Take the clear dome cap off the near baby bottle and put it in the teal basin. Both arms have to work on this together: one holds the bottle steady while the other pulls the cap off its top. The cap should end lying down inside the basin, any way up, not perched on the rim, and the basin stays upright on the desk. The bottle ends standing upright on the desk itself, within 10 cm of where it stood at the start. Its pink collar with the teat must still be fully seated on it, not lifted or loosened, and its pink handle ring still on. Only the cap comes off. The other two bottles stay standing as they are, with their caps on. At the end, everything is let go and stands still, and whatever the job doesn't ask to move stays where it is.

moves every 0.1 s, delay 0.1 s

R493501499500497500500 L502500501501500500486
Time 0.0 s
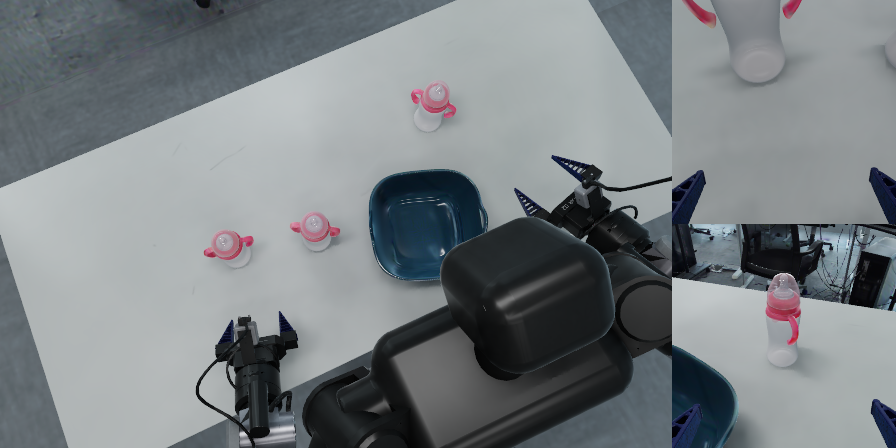C578 R599773334439527575577496564104e662712231 L453808265486561578599501517104e476723160

R486502497500495500500 L503500502501501500486
R470505494500489501500 L507500505502502500492
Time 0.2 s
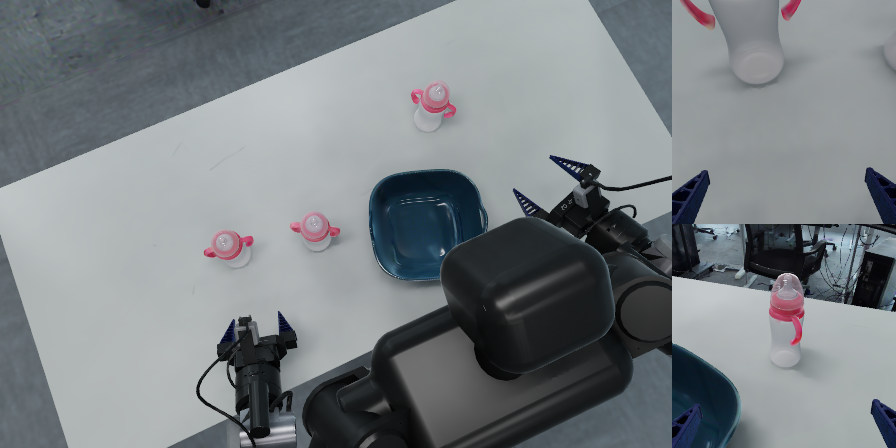C578 R597774334436527572574496567104e663713233 L454808266487560579599501516091e476723160

R456507492499483501500 L510499507504503500500
R444509490499478501500 L514499510506504500500
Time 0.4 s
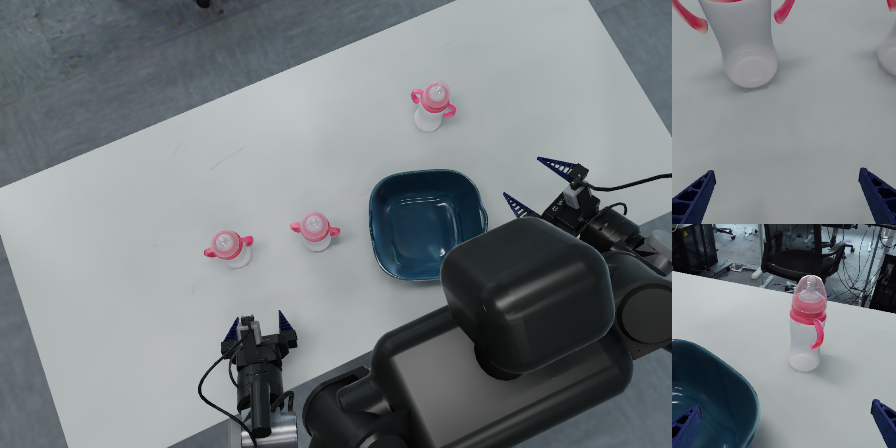C578 R588775332428527564566497575104e666714240 L456807267488558581599500514091e476724160

R437510488500476502500 L517499512507504500500
R435511488500475502500 L521498515508505500500
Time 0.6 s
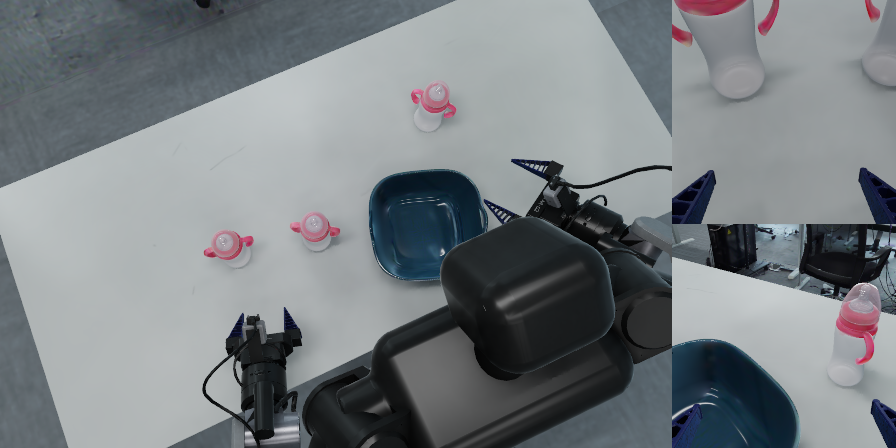C578 R574777330418526550552497586104e669718253 L459807270491553584599500511091e476726161

R435511488499475502500 L525498517509506500500
R435510488499475501500 L527498518511507500500
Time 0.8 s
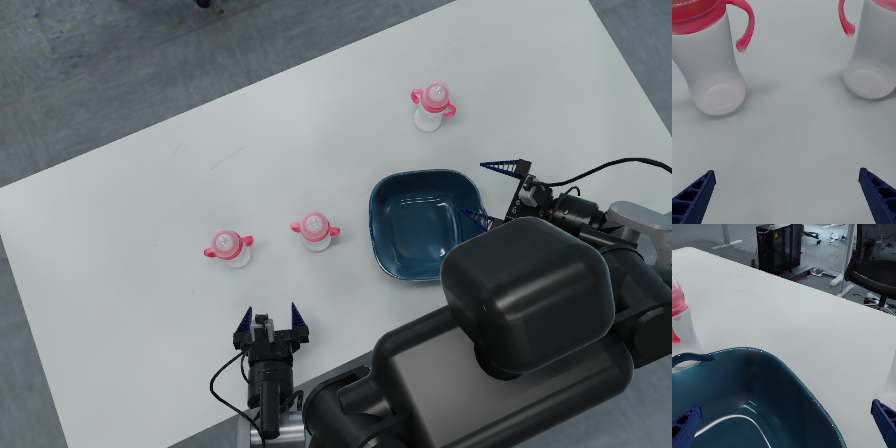C578 R564779328411525538539499592104e669721264 L463806272494549587600500507091e476727161

R435510488500475501500 L528498519511507500500
R436511488501475501500 L527499519510507500500
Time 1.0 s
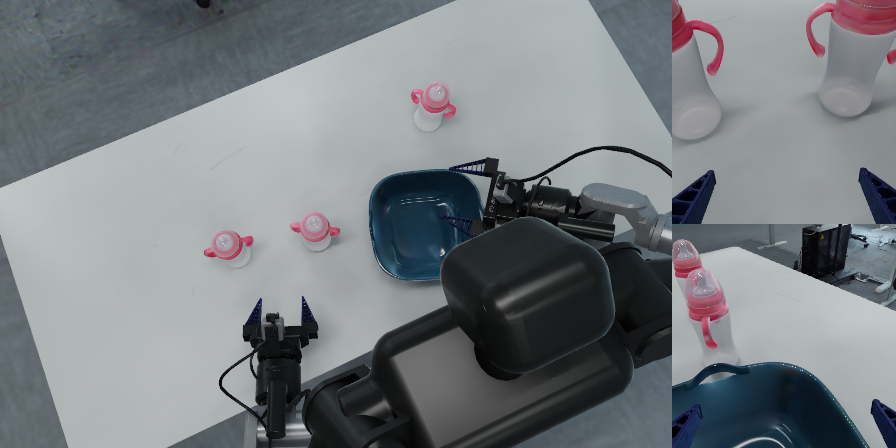C578 R547781325404524517518500598104e664726285 L470806277500540592600500501091e476731163

R436511487500475501500 L527498519511507499500
R436511488500475501500 L523499515509506500500
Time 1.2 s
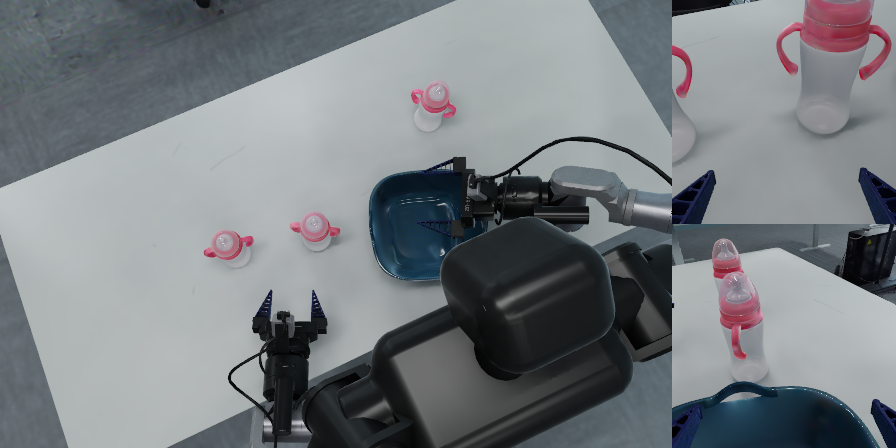C578 R537783323403523504504500600104e658728296 L475805280503534594600499497091e476734165

R436511489501474501500 L520500513507505500500
R443510492501477501500 L515499511506504500500
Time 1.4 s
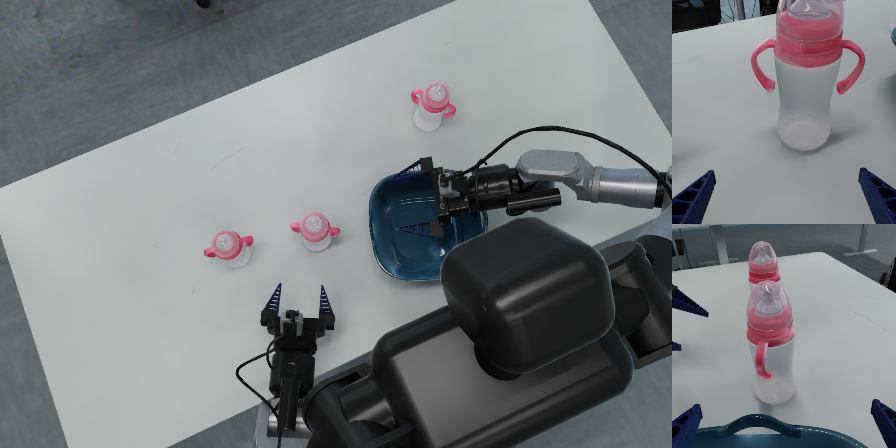C578 R520785319404521481481501598104e643733311 L480805284508527596600500492091e475737168

R451510494501481501500 L512500509505503500500
R467508496500488500500 L508500506503502500500
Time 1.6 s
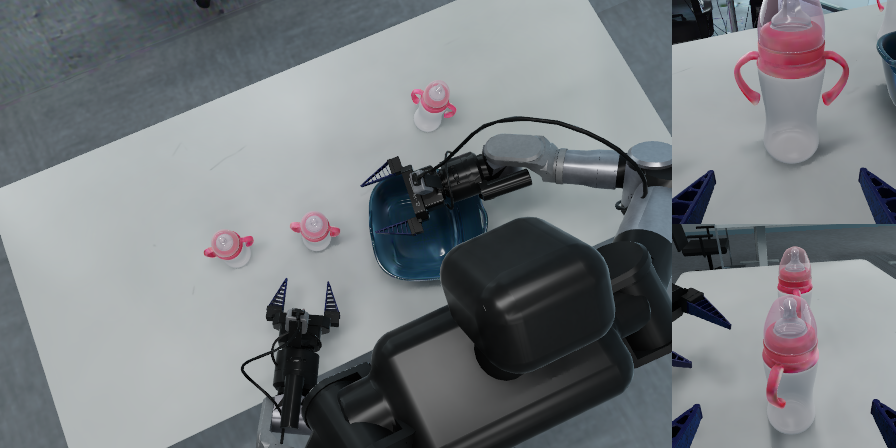C578 R510787318408520467466500594104e630736318 L483804285511524597599500489091e475739169

R480505499500493500500 L505500504
R492504500500497499500 L503500502
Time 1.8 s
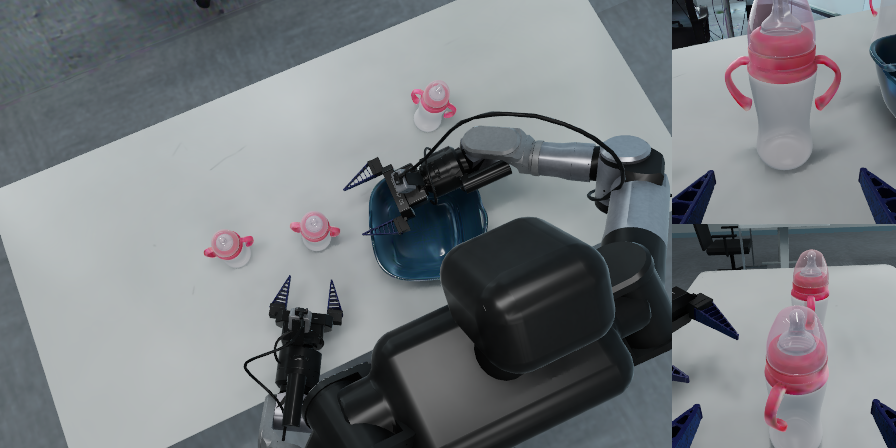C578 R505788317410520462461500592104e623737321 L484804286511523597599500488091e475740170

R498502500
hold
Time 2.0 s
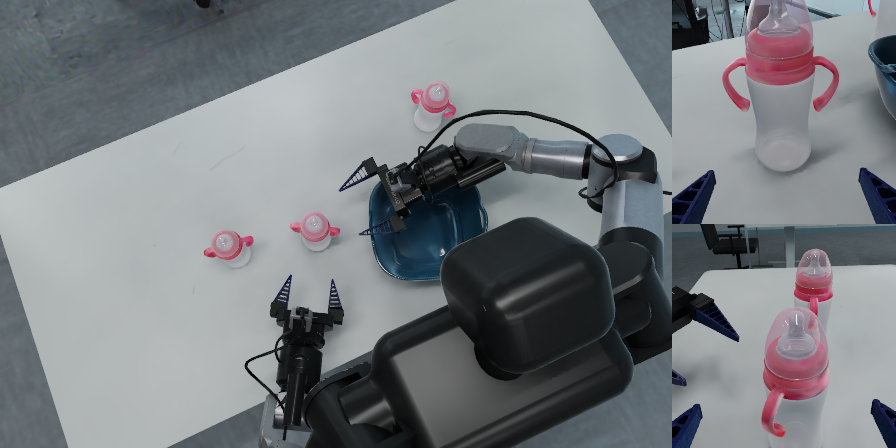C578 R504788317410520462461500592104e622738321 L484804286511523597599500488091e475740170

hold
hold
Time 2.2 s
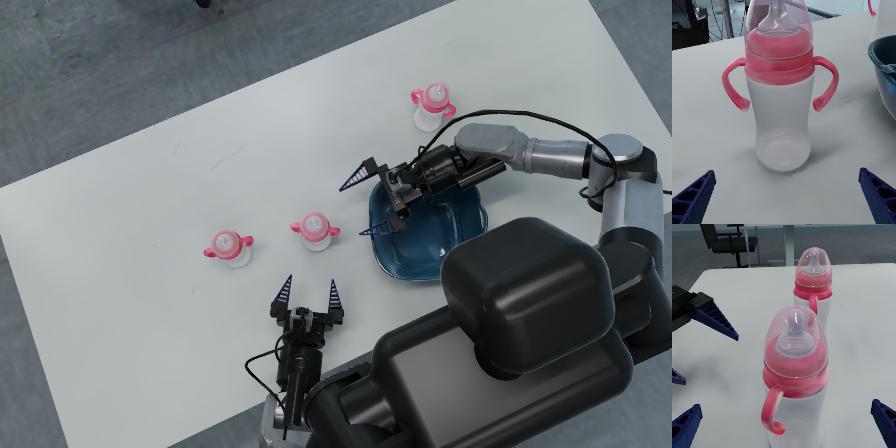C578 R504788317410521462461500592104e622738321 L484804286511523597599500488091e475741170

R497502500500499500486 L500504504
R494503499500499500486 L500508508
R486506497501500500492 L500518517
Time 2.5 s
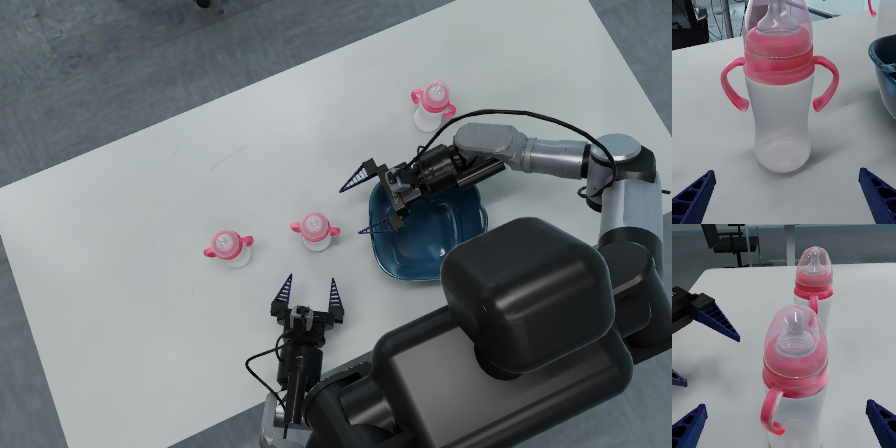C578 R503789317410521461460500592091e620738321 L484806288511523597599500488091e475743172

R479508496 L500525525
R473507493 L501527531
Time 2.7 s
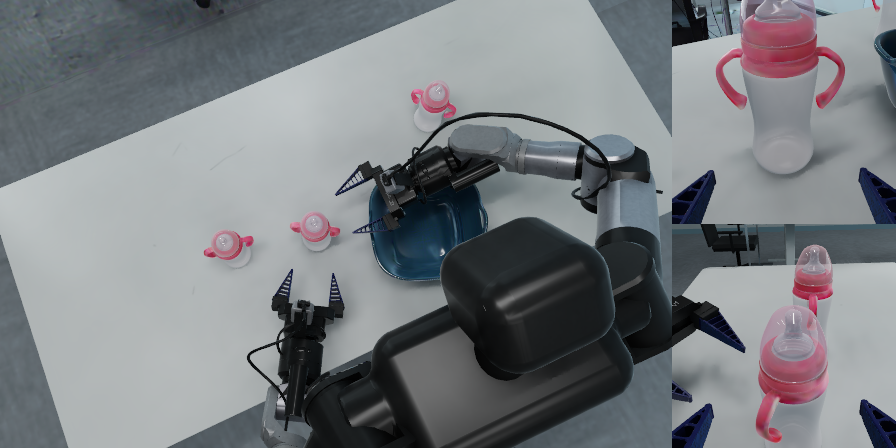C578 R499790316410521461460500592090e617740321 L485811293511523597599500488091e475748176

R470507492 L501527533
R473505491 L502521536
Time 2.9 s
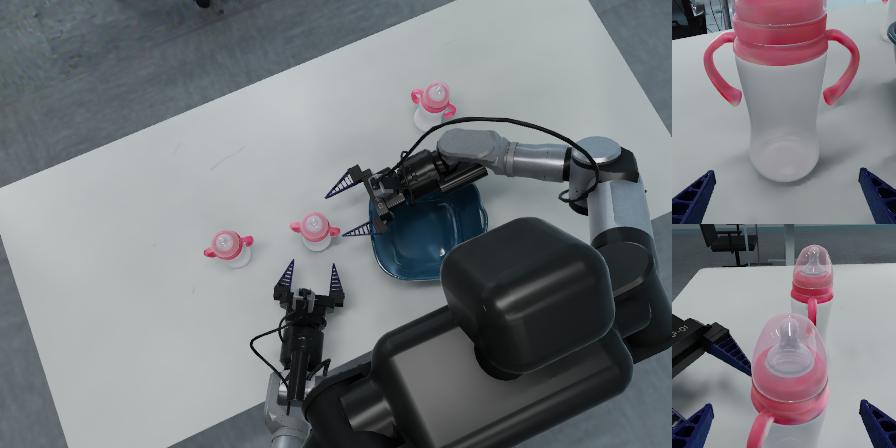C578 R493791315410521461460499592090e612741321 L485816300511523597599500488091e476753182

R478503492 L502515538501500500500
R484502494 L502507532
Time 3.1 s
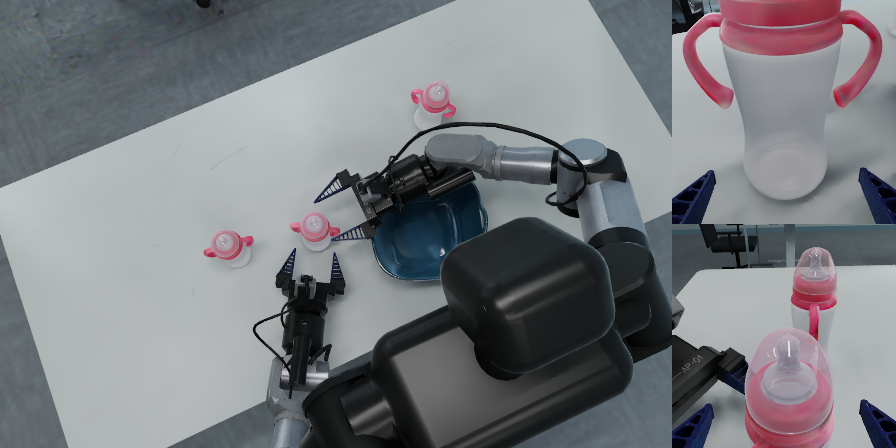C578 R488792313410521461460499592090e608742321 L486820308511522597599500488091e476758189

R488501495 L502502523
R491501497 L501501515
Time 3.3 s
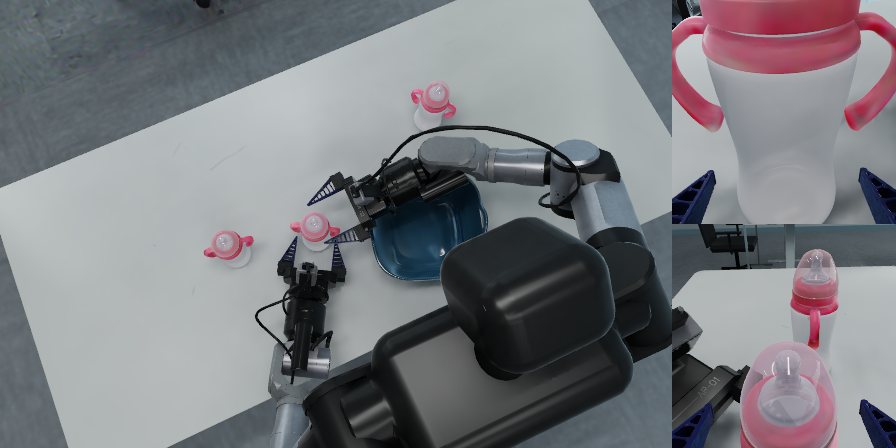C578 R485792312410521461460499592090e605743321 L486820313511522597599500488091e477760193

R492501497 L501500512
R496501498 L500501506
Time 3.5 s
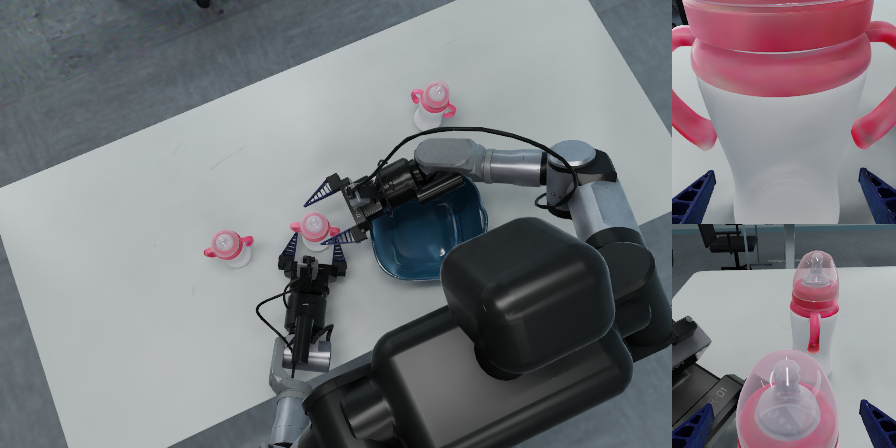C578 R484792311410521461460499592090e604743320 L486820315511522597599501488091e477761195

L500500502
hold
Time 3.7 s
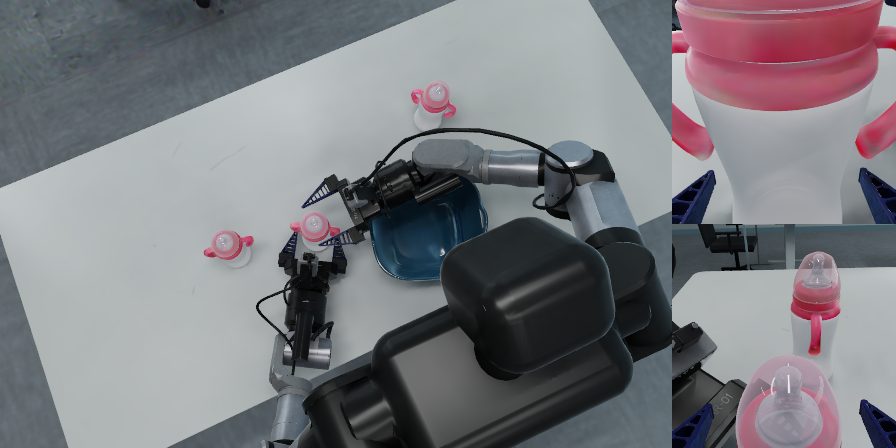C578 R483792311410521461460499592090e604743320 L486820316511522597599501488091e477761195

hold
hold
R500501500500500500460 L500501500500500499460
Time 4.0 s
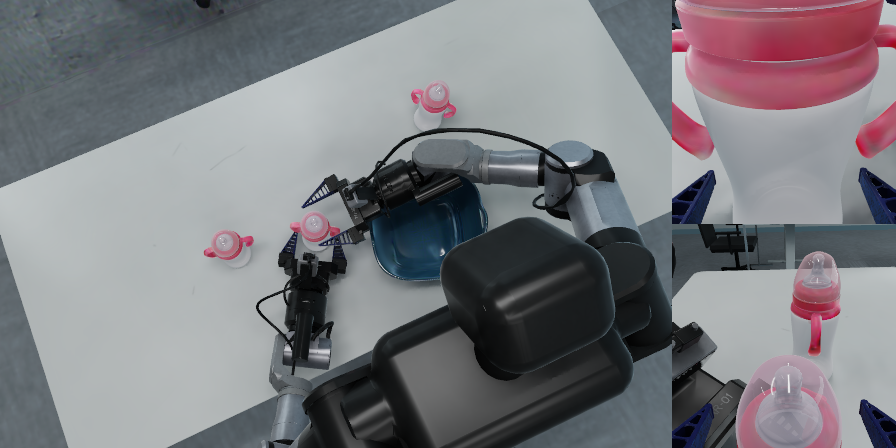C578 R483792311410521461460499592090e604743320 L486820316511522597599501488091e477761195

R500501500500500500460 L500500500500500499460
R500500500500499501460 L500500500500500500460
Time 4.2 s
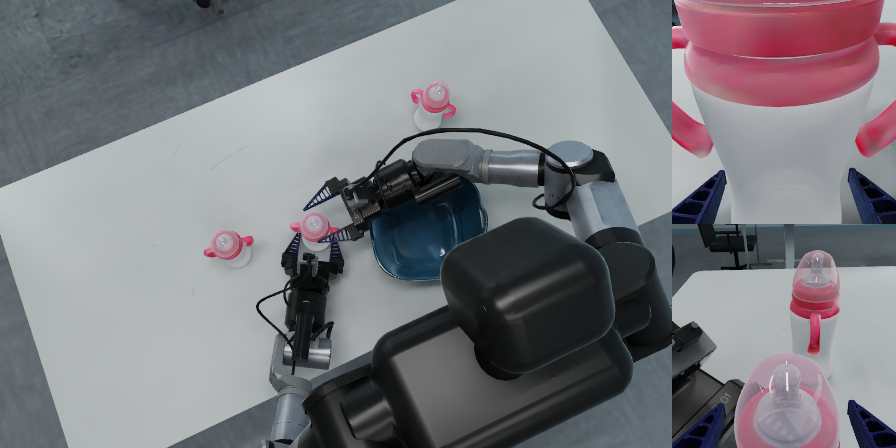C578 R483792311410521461460499592059e604743320 L487820316512522597599500488062e477761195

R500500499500499501460 L500500500500500500460
R500500500499500500460 L500499500500500500460
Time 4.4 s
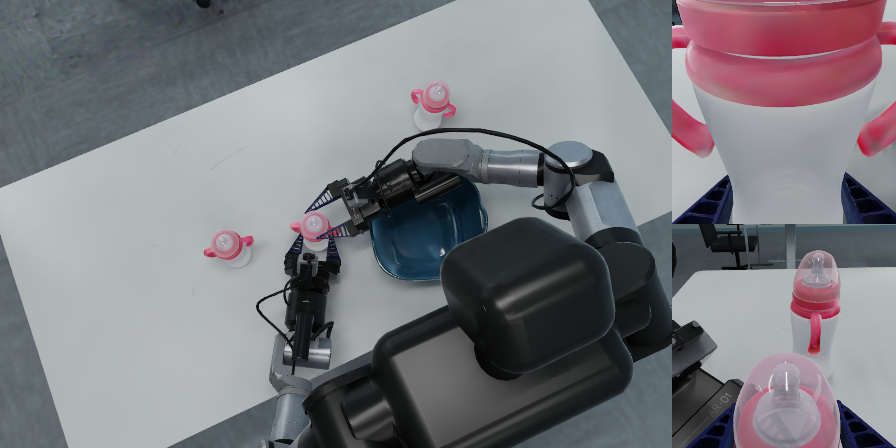C578 R483792311410521461460499592058e603743320 L487820316512522597599500488062e477761195

R499499500499500500460 L500500500500500500460
R500496499
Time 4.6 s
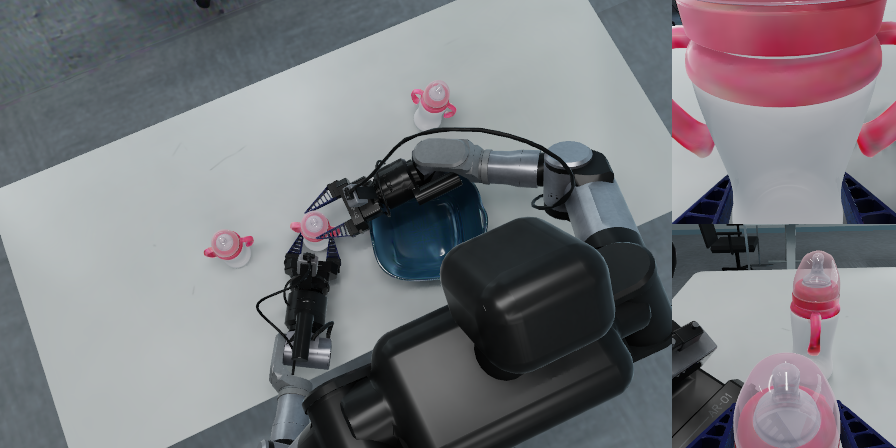C578 R483792311410521461460500592058e603743320 L487820316511522597599500488062e477761195

R500492499
R500485500
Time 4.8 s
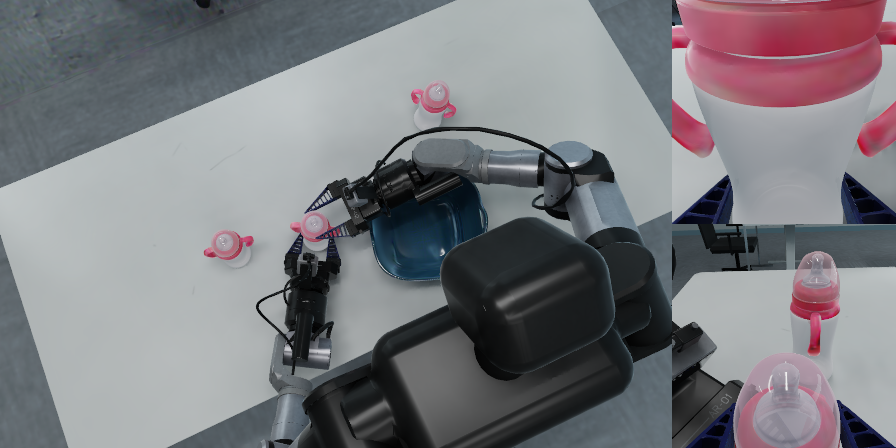C578 R484792311410521461460500592058e604743321 L487820316512521597599500488062e477761195

R499480500
R499472500
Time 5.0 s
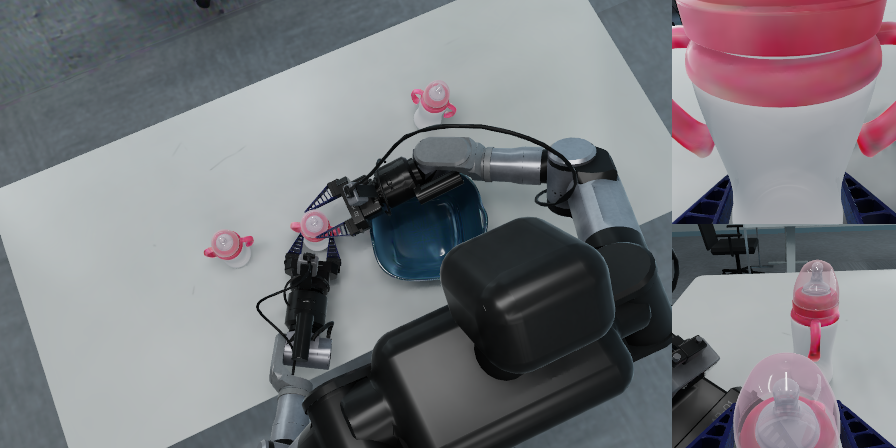C578 R483789311410520461460500592058e605741322 L487820316512522597599500488062e477761195

R500466499
R500471499
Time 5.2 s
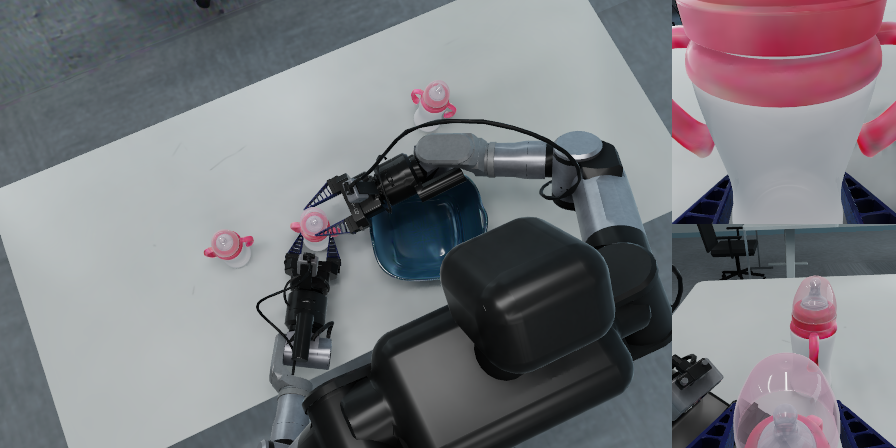C578 R483781312410520461461500592058e607737324 L487820316512522597599500488062e477761195

R500480498
R500491499
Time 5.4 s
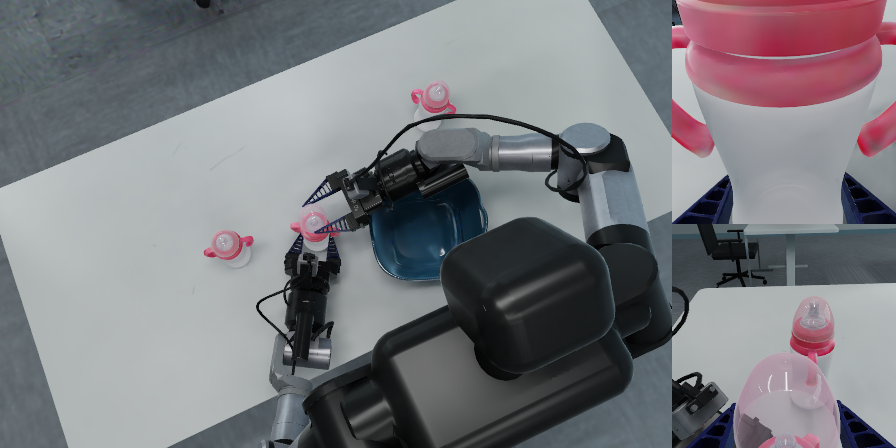C578 R483777311410520461460500592058e608734326 L487820316512522597599500488062e477761195

R500497500
hold
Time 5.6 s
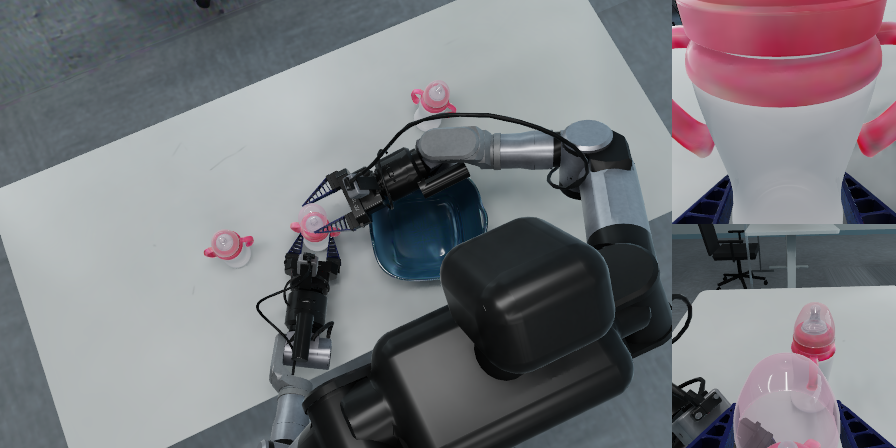C578 R483776311410520461460500592058e608733326 L487820316512522597599500488062e477761195

hold
R507501501500501499490 L500499500500500500528
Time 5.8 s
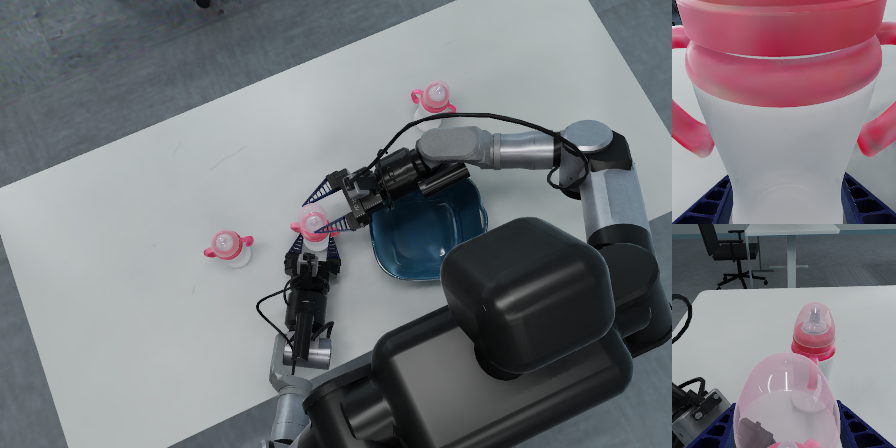C578 R483776311410520461460500592058e608733326 L487820316512522597599500488062e477761195

R514502502500502499490 L500499500500500500528
R531504504500507495490 L499500500500500500523
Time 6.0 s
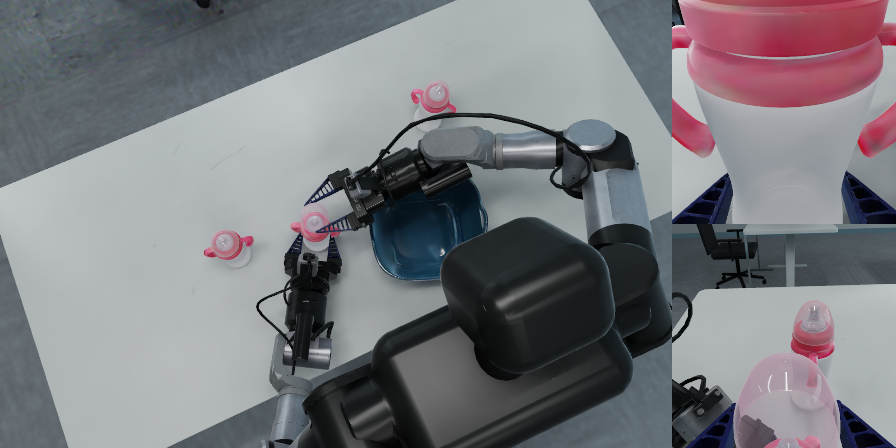C578 R485776311410521462461500592058e610733327 L487820316512522597599500488074e477761195

R545506505500512491490 L499500500500500500506
R557508504499517486490
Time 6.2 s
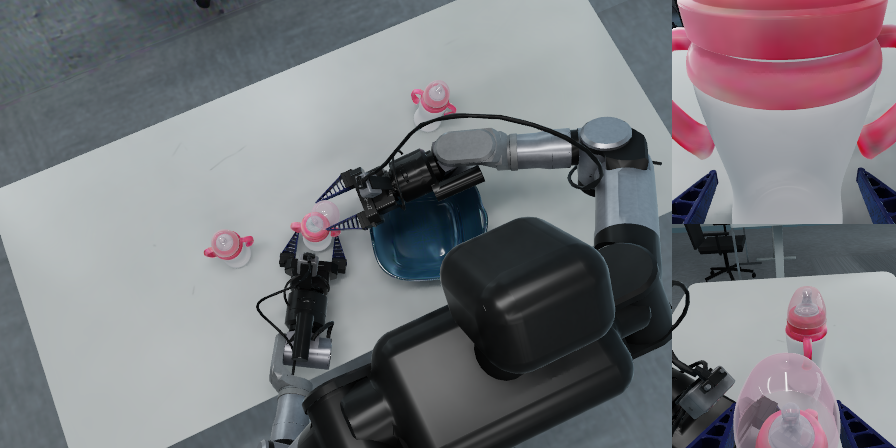C578 R495778314408527472471502596058e620727327 L487820316512522597599500488088e477761195

R562510503499521483490
R563514502499521483490 L499500494
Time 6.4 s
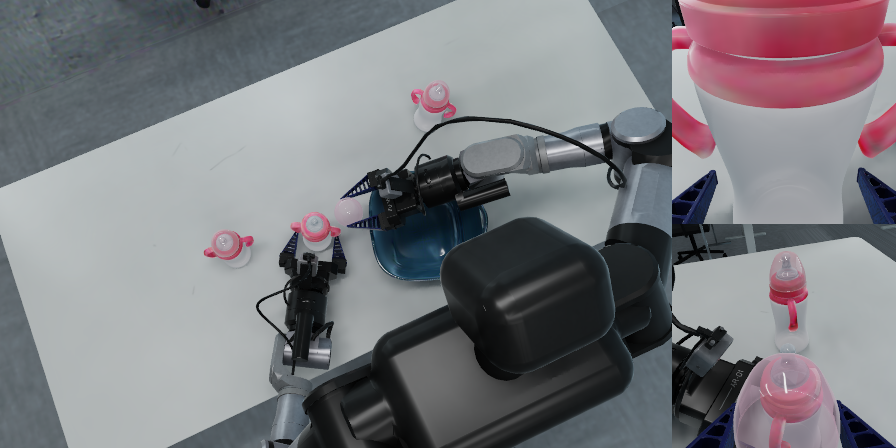C578 R508780316409539487488506599058e629716327 L487820316512522597599500488088e477761195

R561519501498521483490 L499499489
R557530503498522482490 L498498475
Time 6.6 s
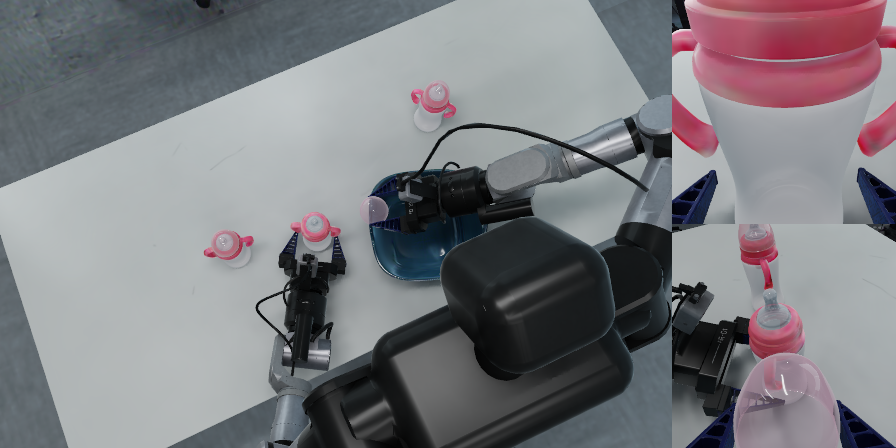C578 R521785317413550501506508599058e633708327 L486820314512522597599500488088e476760193

R552537503499522482490 L496496465
R543548502499522482490 L496493459
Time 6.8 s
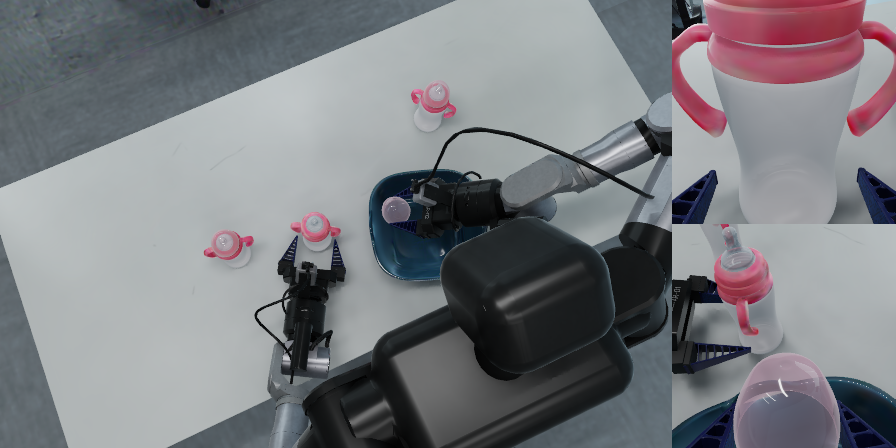C578 R533792319422561516524506597058e634706327 L485819307512521597599500488088e476757188

R533555502499522482490e489544498 L496488459
R520553501498516487490e490550494 L497483462
